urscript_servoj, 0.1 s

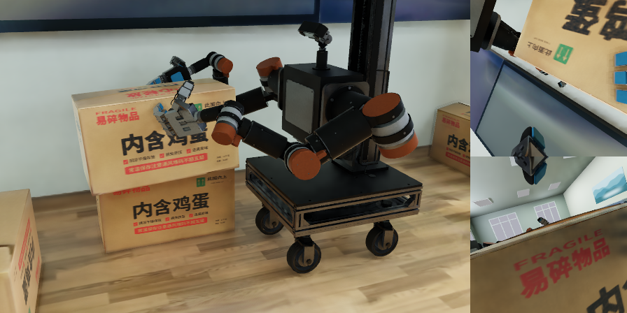R joints 156 -67 79 108 35 -96 -71, 490 -428 738, -10 99 13, -57 -16 80, 142, tips -101 -34 150, -171 -210 119, -143 -230 115, -112 -247 115. L joints -148 -99 -76 60 -48 -58 104, 547 -20 736, -59 -72 36, 28 -60 -75, 140, tips -104 36 147, -154 201 130, -123 215 130, -94 233 128. Camera 938 1619 1111, -32 -88 -34, -94 34 0
servoj([2.7274, -1.1679, 1.3869, 1.8925, 0.6165, -1.6738, -1.2355]) # right
rq_move(0) # right
set_thumb([-0.101, -0.034, 0.150]) # right
set_index([-0.171, -0.210, 0.119]) # right
set_middle([-0.143, -0.230, 0.115]) # right
set_ring([-0.112, -0.247, 0.115]) # right
servoj([-2.5900, -1.7206, -1.3316, 1.0477, -0.8446, -1.0159, 1.8134]) # left
rq_move(8) # left
set_thumb([-0.104, 0.036, 0.147]) # left
set_index([-0.154, 0.201, 0.130]) # left
set_middle([-0.123, 0.215, 0.130]) # left
set_ring([-0.094, 0.233, 0.128]) # left

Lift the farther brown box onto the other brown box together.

servoj([2.7222, -1.1511, 1.4038, 1.8979, 0.6306, -1.6716, -1.2552]) # right
set_thumb([-0.102, -0.034, 0.150]) # right
servoj([-2.5928, -1.7287, -1.3091, 1.0451, -0.8392, -1.0010, 1.7981]) # left
rq_move(1) # left
set_thumb([-0.105, 0.036, 0.147]) # left
set_index([-0.154, 0.200, 0.130]) # left
set_ring([-0.094, 0.233, 0.127]) # left
